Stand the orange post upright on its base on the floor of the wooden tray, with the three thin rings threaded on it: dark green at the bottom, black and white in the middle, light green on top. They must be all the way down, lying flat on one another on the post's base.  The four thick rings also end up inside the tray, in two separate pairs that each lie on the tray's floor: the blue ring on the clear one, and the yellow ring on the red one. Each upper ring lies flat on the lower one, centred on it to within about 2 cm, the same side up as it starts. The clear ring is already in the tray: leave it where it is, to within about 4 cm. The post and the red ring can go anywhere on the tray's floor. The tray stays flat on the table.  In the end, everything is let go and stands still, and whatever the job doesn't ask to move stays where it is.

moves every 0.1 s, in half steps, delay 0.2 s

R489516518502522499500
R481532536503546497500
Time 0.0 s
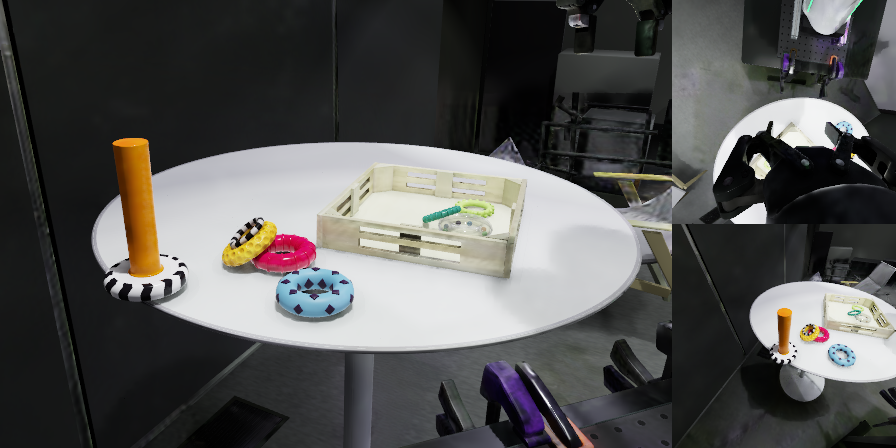C522 R574521412501598483409494459088e581414312

R467550556505570497500
R460564568505584497500
R456568578503592497500
R457568582501596496500
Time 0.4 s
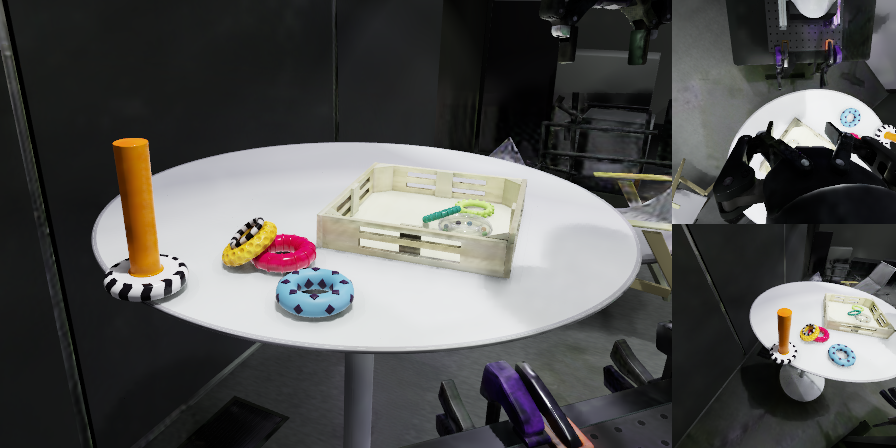C522 R571527418498599486401496485088e579414317

R458566586499600498500
R459564589498600500500
R459564591498600500500
R459564591498600501500
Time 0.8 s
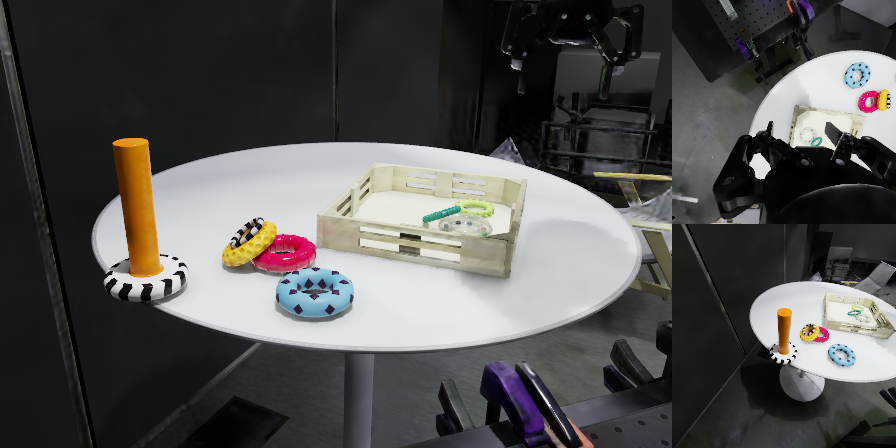C522 R564537428494599490406497533088e576415329

R457566590495600503500
R457566590493598502500
R454566592493598504500
R452568593493598504500
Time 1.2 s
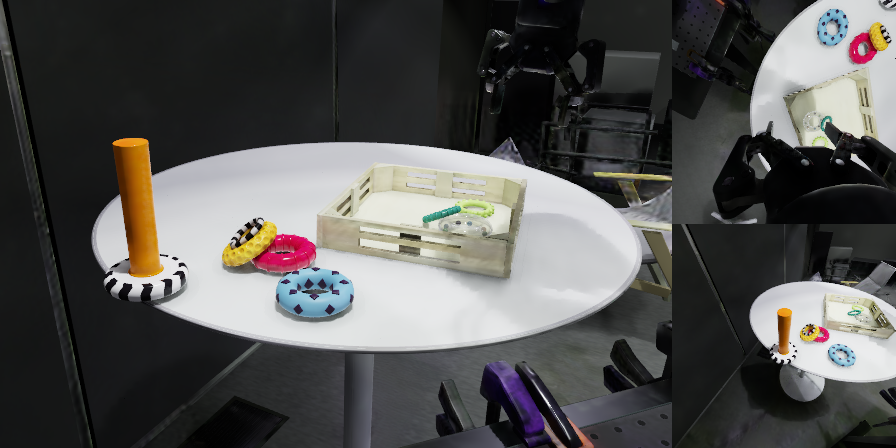C522 R559546439489599493433497574088e572418342

R450568593490598506500
R448568590490598508500
R448568592487598509500
R450570593487598509500
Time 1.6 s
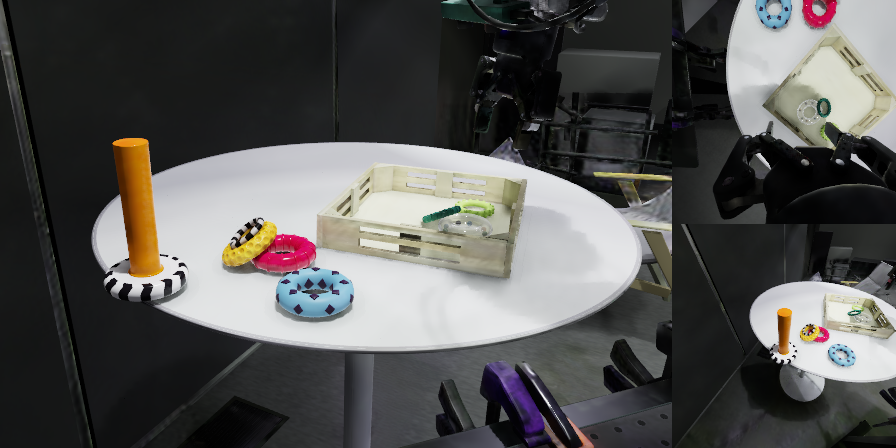C522 R552557451483598497482500598088e568425356

R450570593487598509500
R452572593485596509500
R456572586487588509500
R462574579487578509500
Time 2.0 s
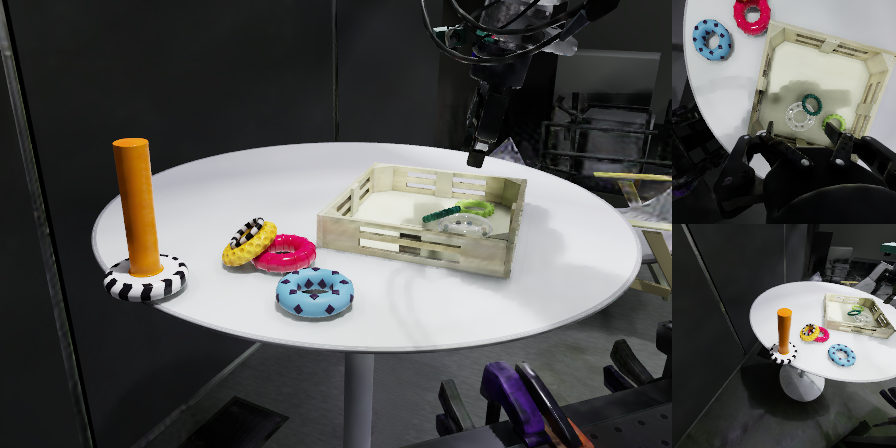C522 R546566461478598500524505597088e564431366

R474568563490556508500
R482560547493538504500
R489538534497522503500
R492518525500512502500
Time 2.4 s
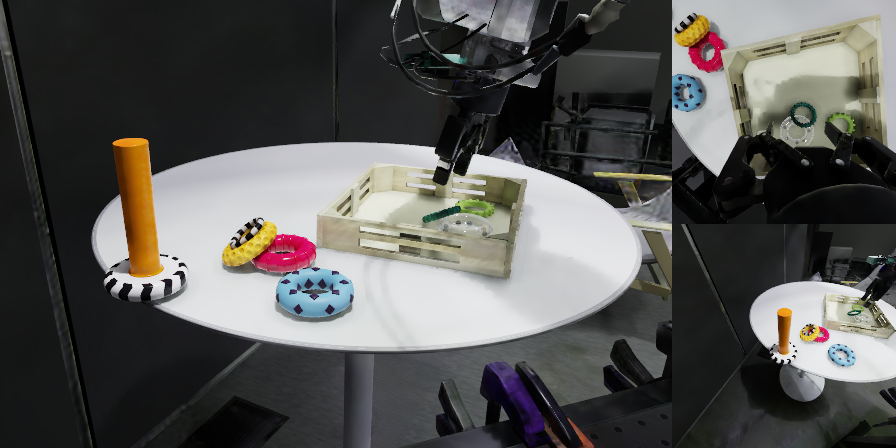C522 R542576468475597502552512584088e561439374

R493504519500508502500
R492496516
R493496513
R493498511
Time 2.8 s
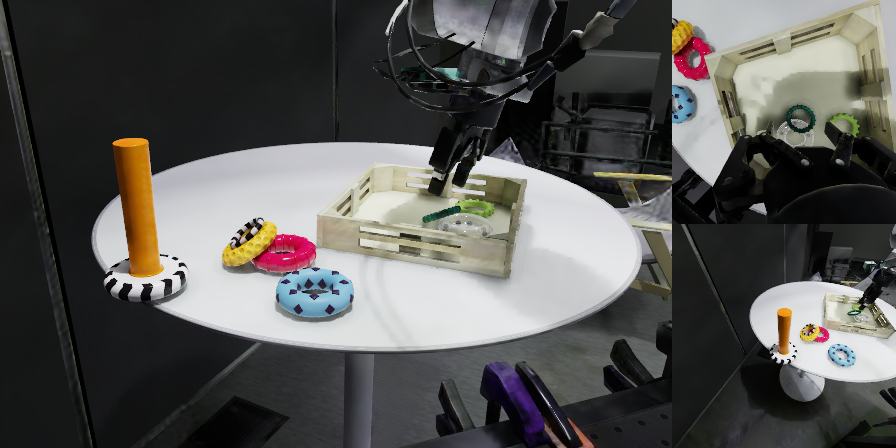C522 R542579470475597503556512582088e560442376

R494500507
R497502503
hold
hold
